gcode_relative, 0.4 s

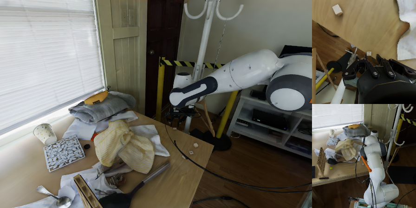R 713 152 33, 2 1 -100, 49 87 2, 41. Camera 146 672 642, 72 -47 -52, -52 -85 5

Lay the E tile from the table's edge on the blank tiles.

G91 G1 X-2.4 Y-1.4 Z-6.3 A-0.1 B0.5 C-0.2 S41.5
